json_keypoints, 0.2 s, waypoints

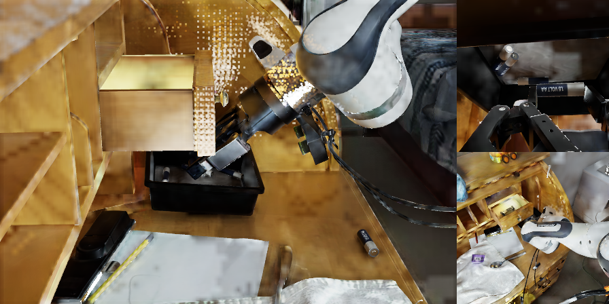R 707 -204 66, 74 18 -65, -28 96 -5, 50. Camera 440 544 396, 26 -89 -37, -96 -28 0
{"arm": {"points": [618.4, -225.4, 144.7, 716.3, -237.1, 67.9, 697.0, -170.3, 64.7]}}

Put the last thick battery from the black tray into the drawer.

{"arm": {"points": [572.4, -222.6, 211.6, 659.8, -215.5, 128.2, 650.9, -187.0, 126.7]}}
